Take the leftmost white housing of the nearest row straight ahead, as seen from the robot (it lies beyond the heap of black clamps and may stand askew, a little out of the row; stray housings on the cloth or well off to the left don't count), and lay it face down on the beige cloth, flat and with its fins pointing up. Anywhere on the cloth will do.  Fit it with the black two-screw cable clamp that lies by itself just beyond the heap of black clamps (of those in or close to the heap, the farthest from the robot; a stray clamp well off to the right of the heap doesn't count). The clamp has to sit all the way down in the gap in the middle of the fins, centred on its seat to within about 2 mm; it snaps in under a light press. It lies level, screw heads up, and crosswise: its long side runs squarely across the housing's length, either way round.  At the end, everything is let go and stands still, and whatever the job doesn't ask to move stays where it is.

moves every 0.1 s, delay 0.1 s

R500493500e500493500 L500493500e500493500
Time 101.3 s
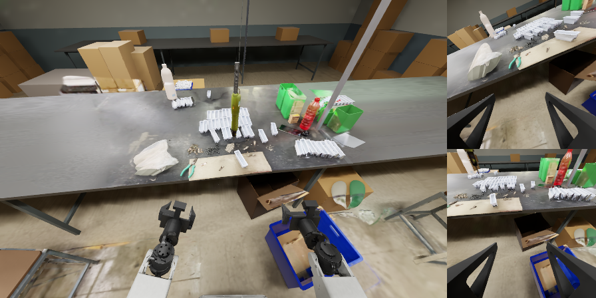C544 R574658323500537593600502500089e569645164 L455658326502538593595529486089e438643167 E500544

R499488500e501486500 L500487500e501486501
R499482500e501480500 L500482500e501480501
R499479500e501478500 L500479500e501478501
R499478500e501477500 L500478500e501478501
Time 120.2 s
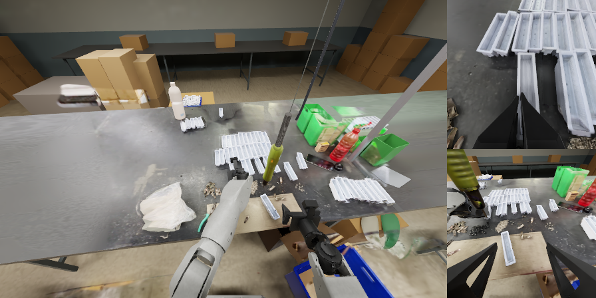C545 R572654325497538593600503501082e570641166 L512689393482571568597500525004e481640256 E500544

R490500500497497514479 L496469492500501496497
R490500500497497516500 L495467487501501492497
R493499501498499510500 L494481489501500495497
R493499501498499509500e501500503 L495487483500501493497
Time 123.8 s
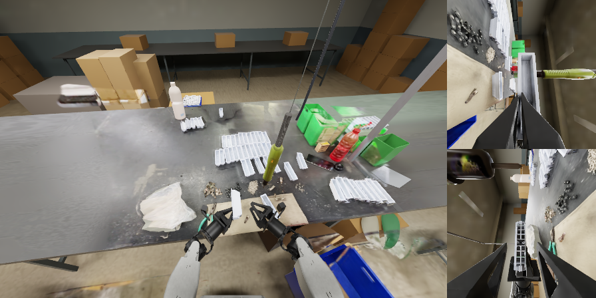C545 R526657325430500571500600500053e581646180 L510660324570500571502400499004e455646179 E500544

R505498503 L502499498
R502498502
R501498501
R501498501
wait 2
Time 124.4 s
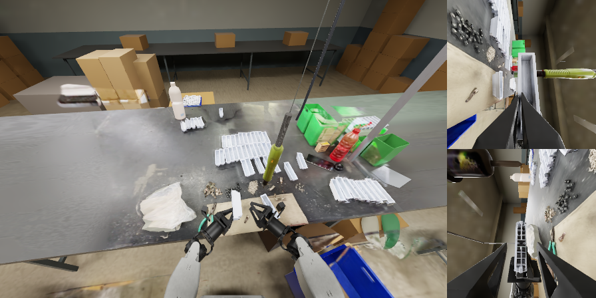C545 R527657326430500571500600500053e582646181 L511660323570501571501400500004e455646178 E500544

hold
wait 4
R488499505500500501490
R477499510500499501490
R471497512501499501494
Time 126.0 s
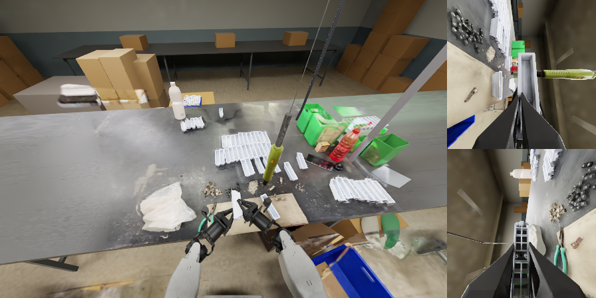C545 R513657331429499570499600501024e575648187 L511660323569500572500400500004e454645178 E500544

R498498499500500500476
L500499500500501500517
L500499500500501500517
L499499500500500500514
hold
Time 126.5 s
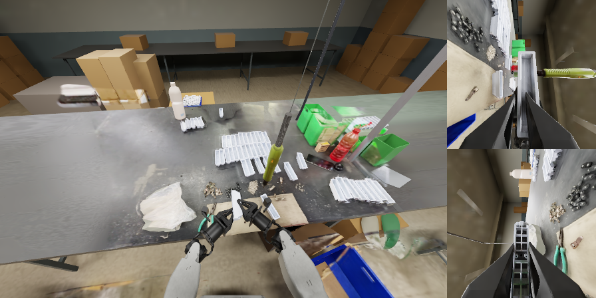C545 R513657331429499571500600501024e575648187 L511660323570500571501400500019e453645178 E500544

hold
L500498501
hold
L488498497
L476499494
L474500500502503505524
L480502504504506511524
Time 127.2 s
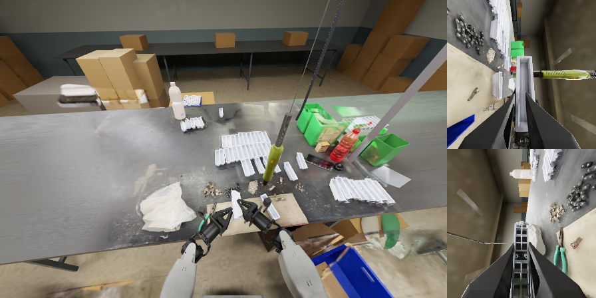C545 R513657331429499571500600501024e575648187 L506660323570500571500400499024e450645178 E500544

R500501500500500495490 L486500512507507515513
R500504500500500491490 L488497519508508517500
R500506500500500485490 L489497520508509517500e458499534
R500507500501500482490 L488498520508509517500e456496535
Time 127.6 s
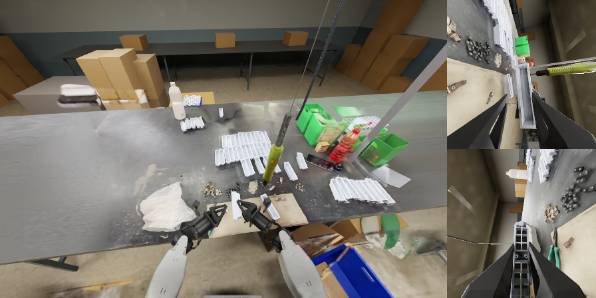C545 R513660331430507571509600500024e575648187 L500661326576508565519402490042e439645185 E500544

R501506501501500480490 L486500520509508518500
R501506501501500480490 L486499520509508518500
R500504502501499481490 L488498520508508517500
R500505501501499481490 L489498519508508517500
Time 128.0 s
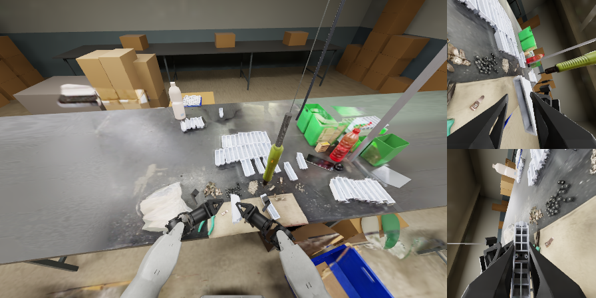C545 R513666331435527571537593500024e579648188 L496662334579520557540412476042e424644197 E500544

R501506502501500480490 L487498520508508517500e463486536
R501505502501500480490 L487498520508508517500e462483537
R500505502500500481490 L487499522509508518500
R500505502501500481490e499500508 L489500524509508518500
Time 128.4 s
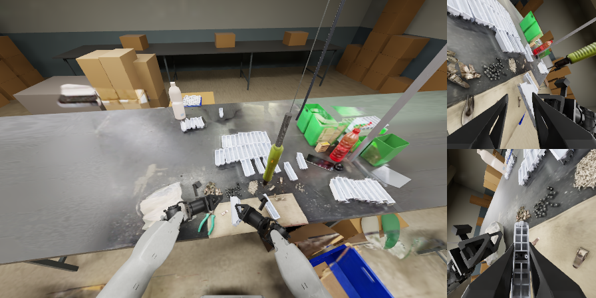C545 R513671331447547571565576499024e581648191 L493664340579535550557428460042e412640212 E500544

R500505502501500481490 L499502525509508517500
R499506501500500481490 L508504525508508517500
R498505501500499481490 L514506526508507517500
R499504503501499481490 L516505528509507516500e499490543
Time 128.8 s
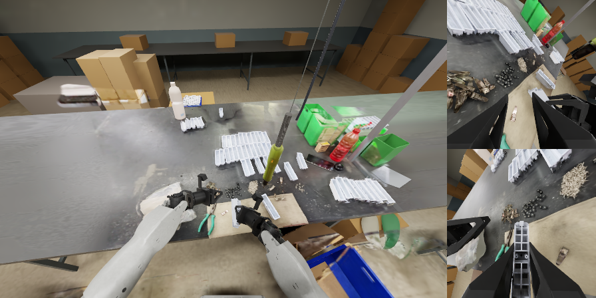C545 R514675331460559571582557499024e581649194 L494667348575547546566446447042e407637224 E500544

R500505503501500480490 L518506529509507516500e501489544
R500507503501500480490 L517507530509508517500
R500508502500499480490 L515506534510507518500
R500507502500499481490 L516503533509507516500
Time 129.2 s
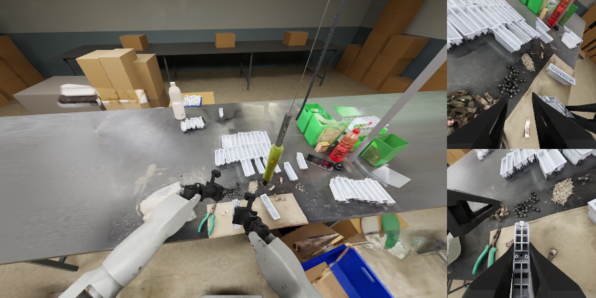C545 R514679331478567571595531500024e580650199 L502673356568559543569468435042e408634240 E500544

R500505503500500482490e482501506 L520502529508507515500
R499505503500500485490e478501502 L519503524507506513500
R496503501500500490490 L513501519505504509500
R497507500500500493490 L510500516504504508500
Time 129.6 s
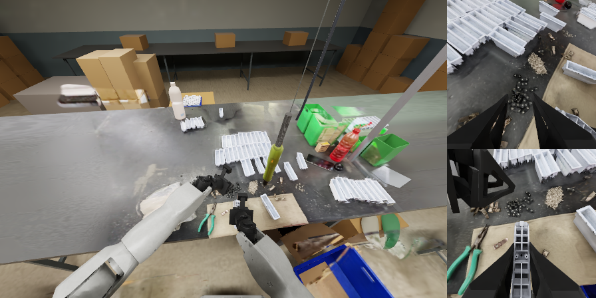C545 R514682332496570571600506500024e574651201 L510677367559567544566491426042e414631254 E500544

R501511500500500495490e489499497 L508502512504503508500
R502510501500500496490e487498495 L507501511503502506500
R500508500 L505498507502501503500e501492511
R496509497 L502497503e497492508
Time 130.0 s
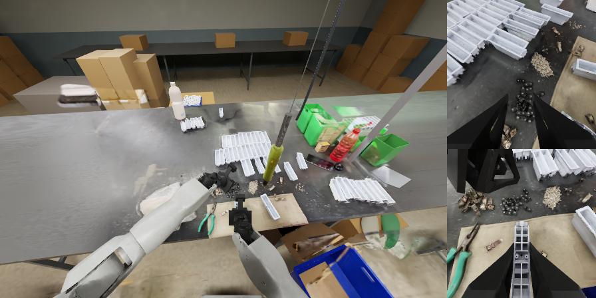C545 R515686333501570572600500499024e571651201 L512679370555570545564498423042e416630259 E500544

R498507499 L499496502
R500505500e493498496 L496496504
R500504500e493498496 L498497503
R499506498 L499497502
